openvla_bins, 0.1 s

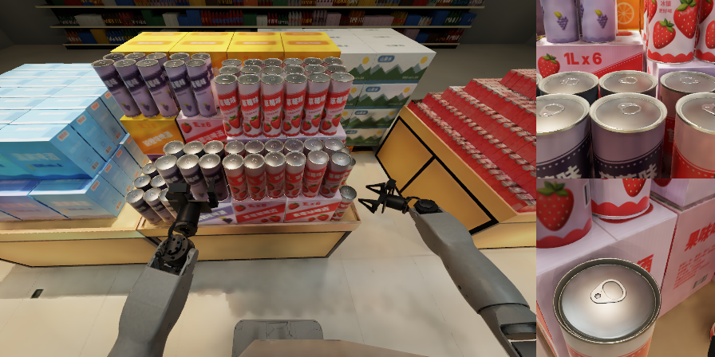R 436 69 809, -74 -25 63, 63 -61 49, 88. L -221 14 566, -1 -78 63, 100 -1 2, 89. Base. Camera 697, 0 -63 -77

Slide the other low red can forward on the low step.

done
